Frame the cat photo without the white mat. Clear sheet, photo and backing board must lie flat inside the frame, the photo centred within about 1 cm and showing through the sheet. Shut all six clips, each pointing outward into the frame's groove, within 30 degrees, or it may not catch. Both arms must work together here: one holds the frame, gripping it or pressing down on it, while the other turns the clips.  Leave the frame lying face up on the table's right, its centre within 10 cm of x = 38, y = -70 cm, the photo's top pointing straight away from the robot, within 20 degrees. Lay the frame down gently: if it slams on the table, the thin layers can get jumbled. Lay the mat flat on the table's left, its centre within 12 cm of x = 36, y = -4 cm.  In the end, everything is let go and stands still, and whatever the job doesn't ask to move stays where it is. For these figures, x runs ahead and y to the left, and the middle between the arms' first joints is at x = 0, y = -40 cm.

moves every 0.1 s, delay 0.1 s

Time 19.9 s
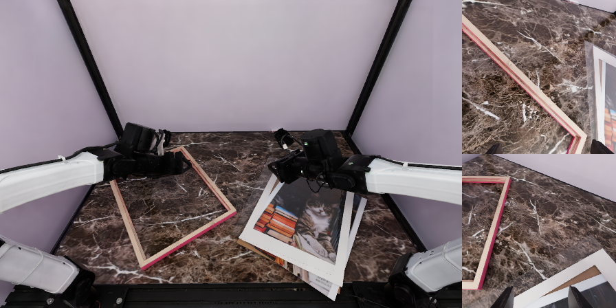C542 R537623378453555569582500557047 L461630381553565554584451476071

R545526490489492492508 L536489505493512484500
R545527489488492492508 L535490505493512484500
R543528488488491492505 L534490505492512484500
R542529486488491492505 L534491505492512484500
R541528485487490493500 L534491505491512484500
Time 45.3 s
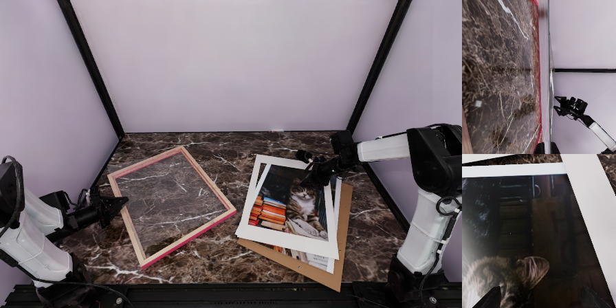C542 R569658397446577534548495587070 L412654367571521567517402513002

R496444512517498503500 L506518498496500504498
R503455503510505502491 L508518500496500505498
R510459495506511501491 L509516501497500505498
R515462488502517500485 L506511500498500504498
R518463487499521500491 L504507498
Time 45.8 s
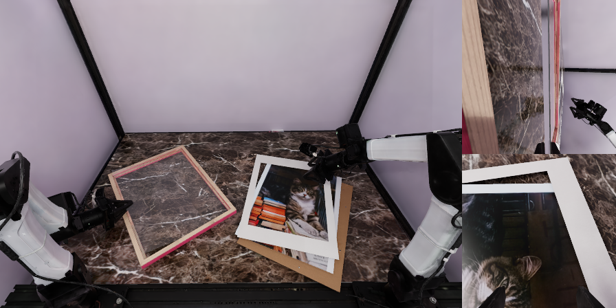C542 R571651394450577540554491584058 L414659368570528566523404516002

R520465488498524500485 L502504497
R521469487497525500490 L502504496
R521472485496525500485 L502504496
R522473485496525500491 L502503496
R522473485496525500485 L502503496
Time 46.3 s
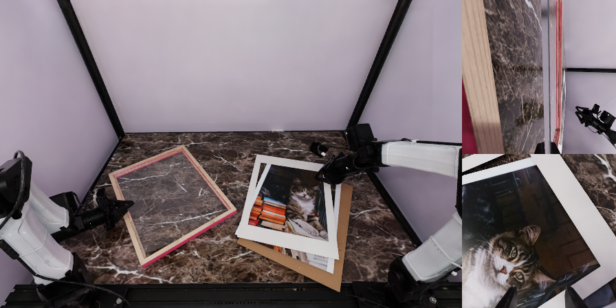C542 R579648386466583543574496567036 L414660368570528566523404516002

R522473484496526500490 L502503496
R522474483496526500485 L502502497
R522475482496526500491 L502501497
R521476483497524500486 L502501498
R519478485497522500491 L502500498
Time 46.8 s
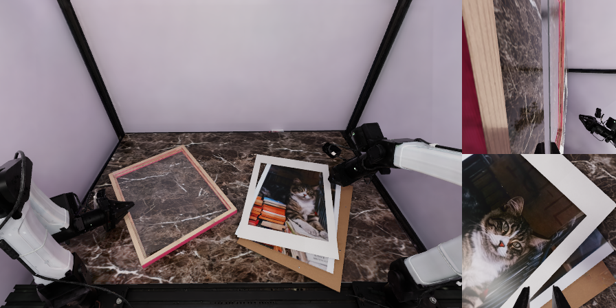C542 R587645378481590540590500543015 L414661368569529566524404517002

R516479488499519501494 L502500499
R511479494501514501500 L501500499
R509478498503512501491
R508477500504511501491
R508475502505510501500
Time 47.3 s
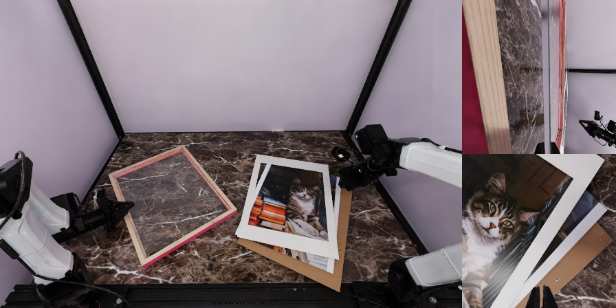C542 R591645371490594533596501528000 L414661368569529566524404517002

R508473503506510501500
R507472504507510501500
R507472505507510501500
R505472507508508502500
R504472510509506502500
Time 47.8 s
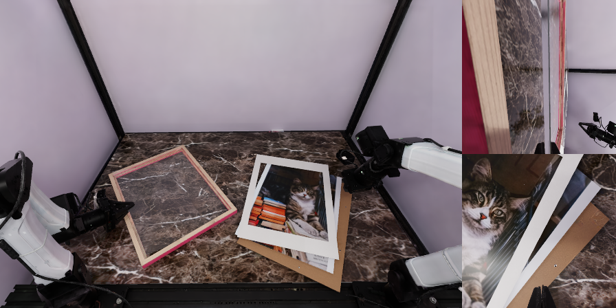C542 R594645368494595529598500520000 L414661368569529566524404517002

R501472512510504502500
R501471514511503502500
R501471515511503502500
R500471515511502502500
R500474514510502502500
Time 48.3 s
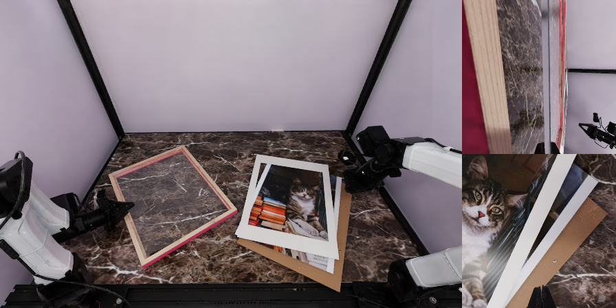C542 R594643368494595532598500518000 L414661368569529566524404518002

R501482511507502501500
R501493506503501501500
R501499503
R501501502
R500501502
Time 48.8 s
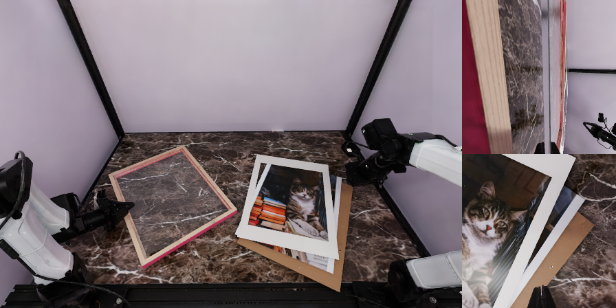C542 R594638371494593537599500516000 L414661368569529566523404518002

R500501502
R499501502
R499501502
R499501502
hold
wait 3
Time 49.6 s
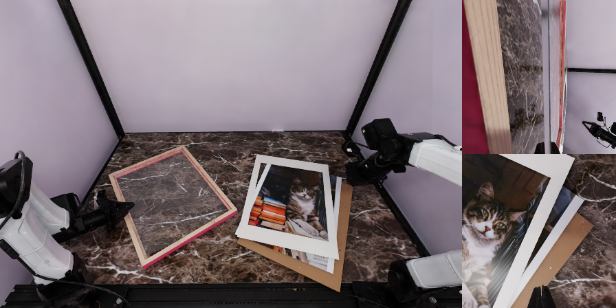C542 R594638371494592538599500516000 L414661368570529566523404518002

hold
L499499501
L499498503
L499498502
L499499502
L499498502501500500514
L499496502501500500508
L500493503497500507519
L500490505493500514510
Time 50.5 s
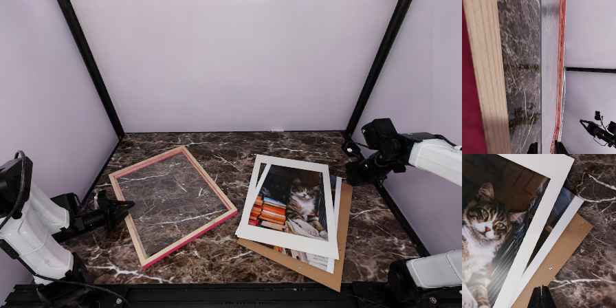C542 R594638371494592538599500516000 L415661367571529564520404521014

L499490506491500521513
L497497505488499525506
L495511499483497526506
L494518496481496527500
L492516496486496522500
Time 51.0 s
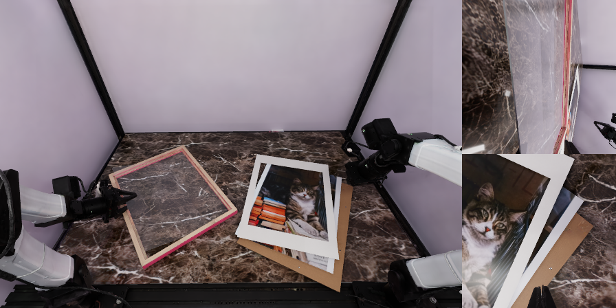C542 R594638371494592538599500516000 L417656369565550557540413530029

L490512498492497517500
L483508497497497513500
L480503497500498511500
L476498497502498510500
L473494497503498510500
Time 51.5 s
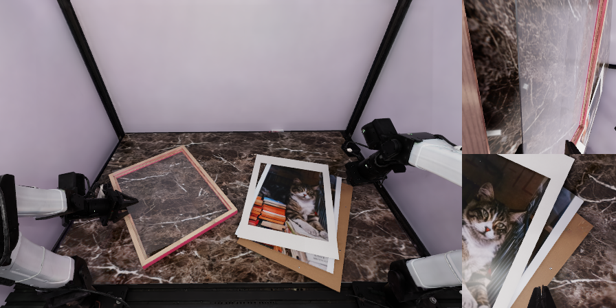C542 R594638371494592538599500516000 L416659365561561551546421539029

L473492497503499510500
L475492495503500510500
L480483496504501509500
L485474496504502507500
L489465499505502506500
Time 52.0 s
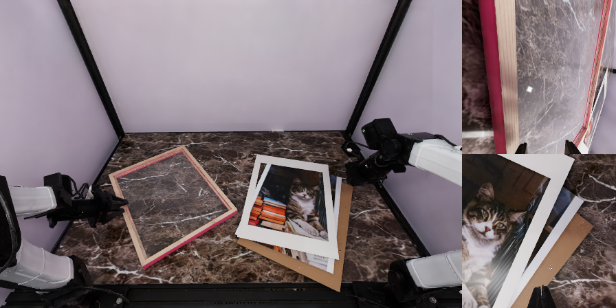C542 R594638371494592538599500516000 L409655363557563552549423541029

L491461499504502505500
L494474498502501504500
L496486497501501503500
L497497497501500503500
L495499499501500504500
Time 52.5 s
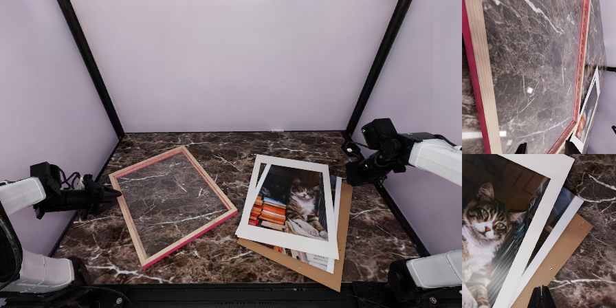C542 R594638371494592538599500516000 L408646363558563553549422539029

L494498501503500504500
L494498502503500505500
L494498502503500505500
L495498502503500504500
L495500502502500503500
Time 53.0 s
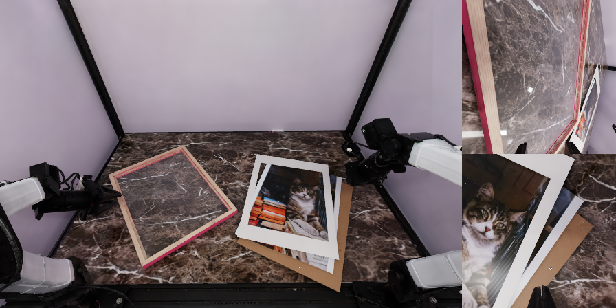C542 R594638371494592538599500516000 L408645362557562553551422537029

L496501502
L497501502
L498501502
L498501502
L498501502
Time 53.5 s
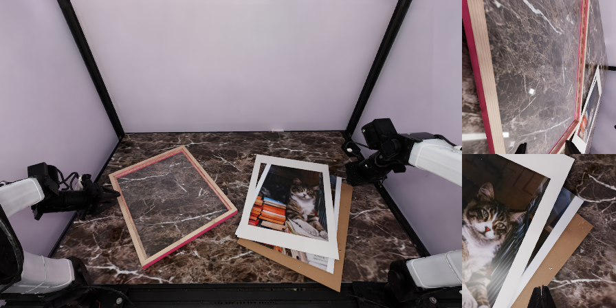C542 R594638371494592538599500516000 L407645362556563554552423536029

L499500502
hold
hold
hold
hold
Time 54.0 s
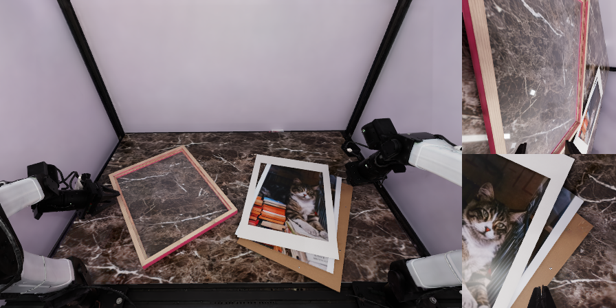C542 R594638371494592538599500516000 L407645363555563554552423536029

hold
hold
L514496504502505501511
L528492509505510503511
L534489512507512504506
L537485515509512504512
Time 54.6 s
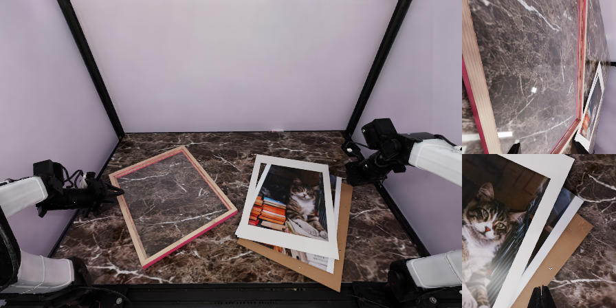C542 R594638371494592538599500516000 L413645364559563550557423529040

L535483517510510503512
L537482519510510503508
L539483520510510502510
L539484521509509501510
L540486522508508500506
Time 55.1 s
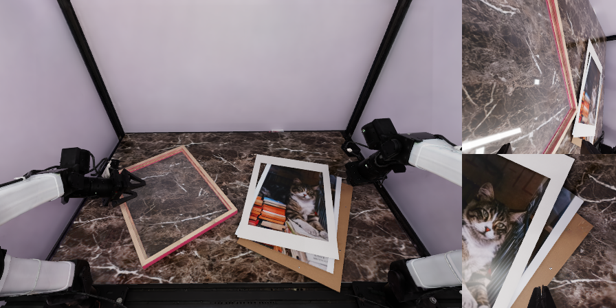C542 R594638371494592538599500516000 L429639369566560546563423510061

L527491517506504499500
L528492517506504499506
L530492518505504498506
L539492520505506498500
L531492516505504498500
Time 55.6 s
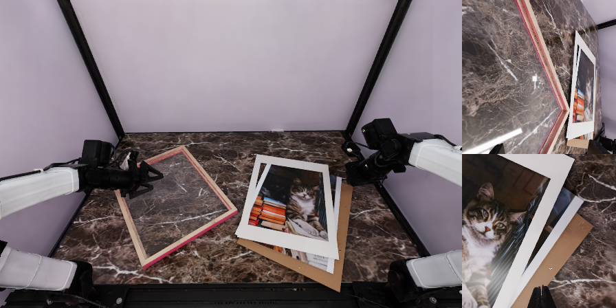C542 R594638371494592538599500516000 L443638375571557541563422500066

L530493517505502497500
L532494519504502496500
L541495521504504495500
L532495517503503496500
L531494517504502495500
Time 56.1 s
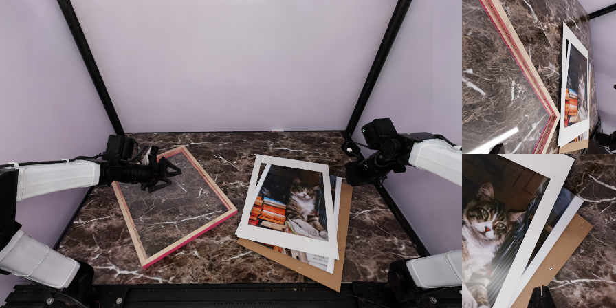C542 R594638371494592538599500516000 L456639379576555536560420494066

L533493518504501495500
L543495520503503494500
L533496515502502495500
L532495516502501494500
L533494518502501493500
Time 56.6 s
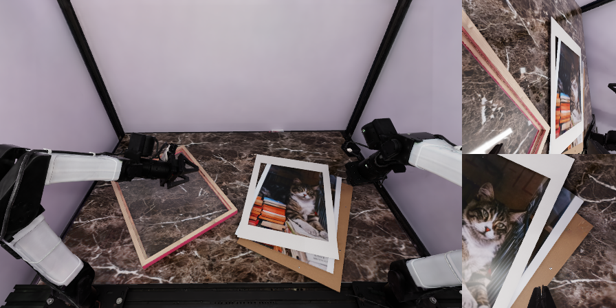C542 R594638371494592538599500516000 L468640384579551533556418492066

L543494520501502493500
L535495514501502494500
L534495513500501494500
L534494515500501493500
L542495519500502492500
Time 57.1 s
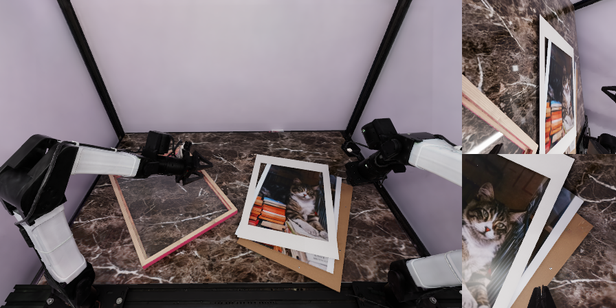C542 R594638371494592538599500516000 L481641390583547529551415491066

L533496513500502494500
L534497511499502494500
L536494512499502493500
L544493517499502492500
L535496510499502493500
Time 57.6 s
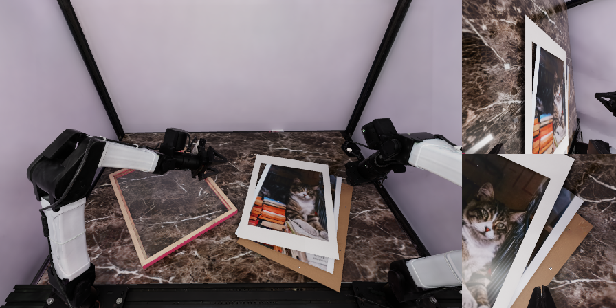C542 R594638371494592538599500516000 L495642396587542526546411491066

L534498509497502493500
L535497510497502493500
L544494515497503492500
L535495508497503493500
L531507504498503495500
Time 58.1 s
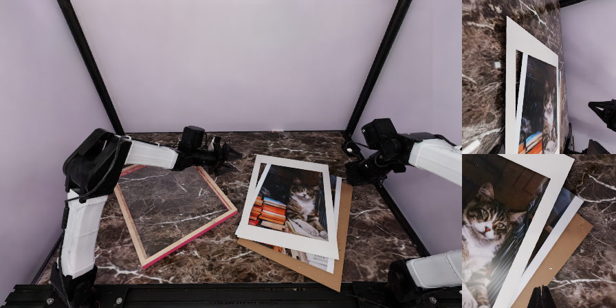C542 R594638371494592538599500516000 L509643402590538523540409493066

L526517502498502496500
L524518505500501497500
L520522502
L515518501
L512512503503500497500
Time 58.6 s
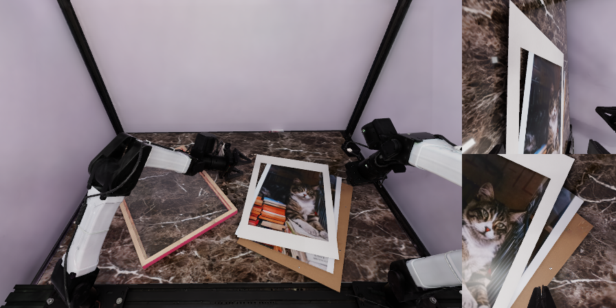C542 R594638371494592538599500516000 L515654403590538519540408496066

L510506504503499497500
L508505503503499497500
L507503502503499497500
L506503501503500497500
L506504501502500498500
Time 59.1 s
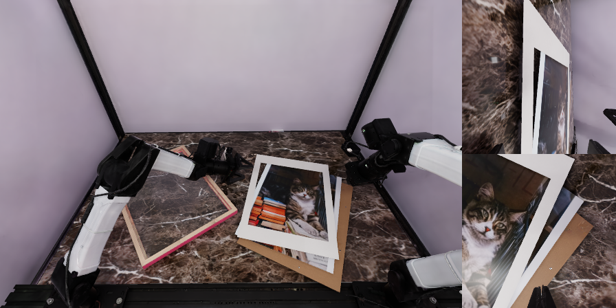C542 R594638371494592538599500516000 L516658404591537520539408496066

L505505500
L505505500
L505506499
L504506499
L504506498
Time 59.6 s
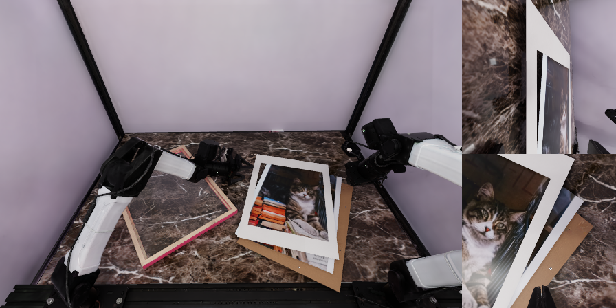C542 R594638371494592538599500516000 L517659404591535521537407494066

L503506497
L503506497
L503506497
L503506497
L502506497
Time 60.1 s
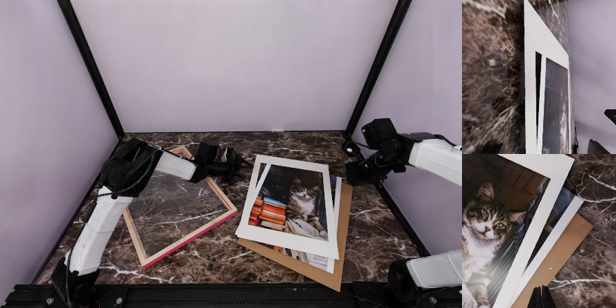C542 R594638371494592538599500516000 L517659405591535521537407493066

L502506497
L501506497
L500506497
L500506497
L499506497
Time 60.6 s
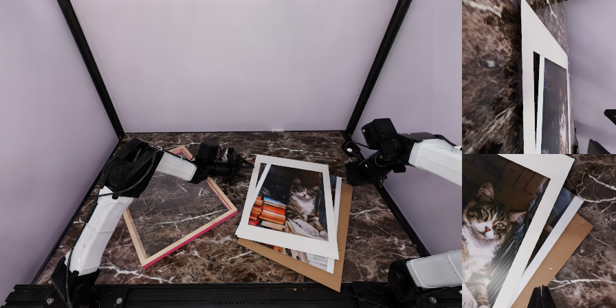C542 R594638371494592538599500516000 L518659404592534521536407493066

L499506498
L499506498
L499506498
L499506498
L499506498
L499505498
L499505498
L505505496
L512505495
L517504493
L518504493
L515504494
L508505497
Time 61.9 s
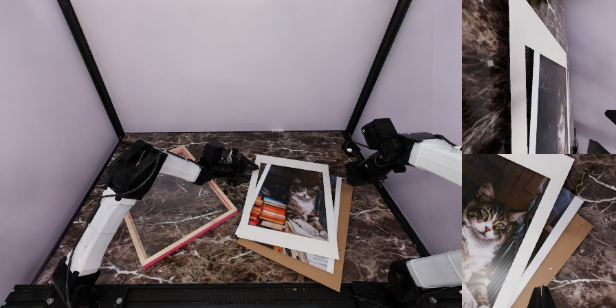C542 R594638371494592538599500516000 L523659402592534521536407492066

L506504499
L506504498
L508504498
L509504497
L508504497
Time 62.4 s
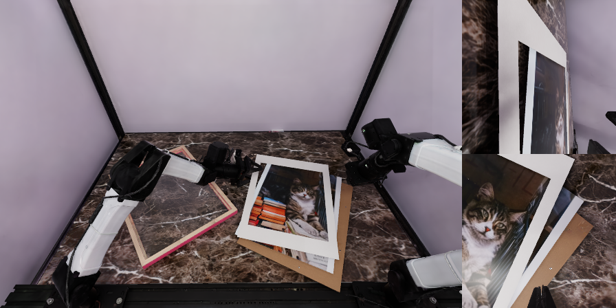C542 R594638371494592538599500516000 L526659402592534521536407493066

L505504498
L502504499
L501504499
L500504499
L500504499
L500504499
L500504499
L500504499
L500504499
L499504499
L499504499
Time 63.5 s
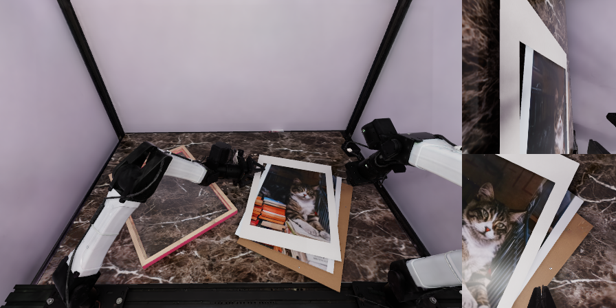C542 R594638371494592538599500516000 L528659402591535521537407493066

L499504499
L499504499
L499501499499500500478
L499500499499500499478
L500495499500501498462
L501487500501502496475
L501481501502502494464
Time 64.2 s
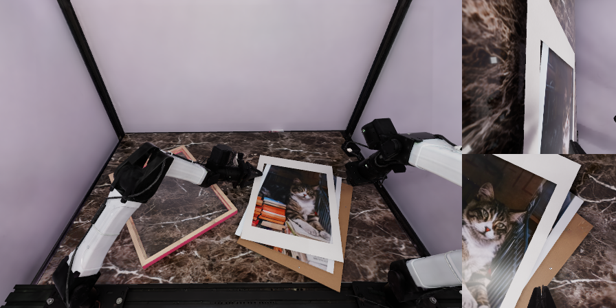C542 R594638371494592538599500516000 L527664401590539520540408497021

L502475503503502493478
L502475503504502493491
L500479503502501495500
L499481503502501496500
L498482503502500496500
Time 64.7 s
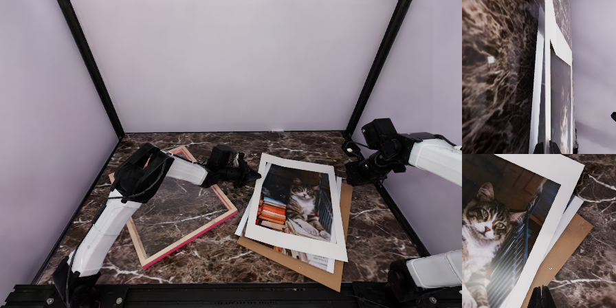C542 R594638371494592538599500516000 L528662401591536519537407495003

L497468504500500490497
L495453504498500485497
L493441505497500480497
L491431506497500477498
L491419507498500474498
